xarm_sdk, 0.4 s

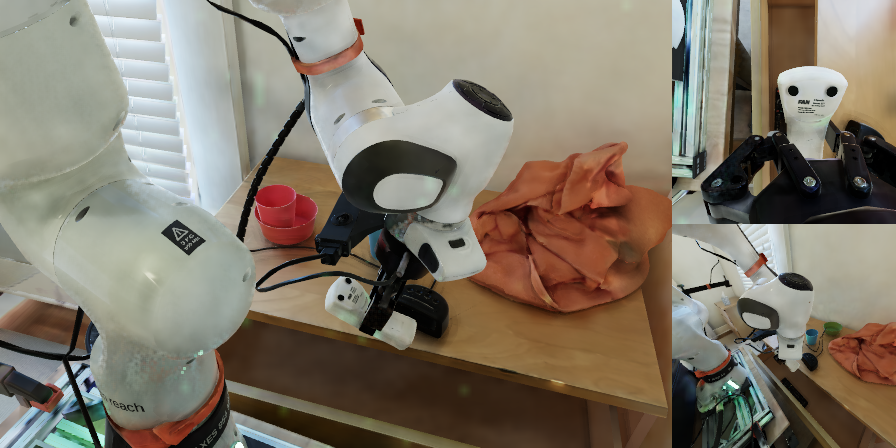R 254 -138 88, -2 29 -96, 100 8 0, 48. Camera -248 -289 630, 74 31 -60, 38 -93 0
arm.set_servo_cartesian([253.8, -138.5, 88.2, 179.9, -16.7, 94.6])
arm.set_gripper_position(461)

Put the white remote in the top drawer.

arm.set_servo_cartesian([234.9, -152.7, 26.9, 180.0, -15.7, 95.4])
arm.set_gripper_position(73)
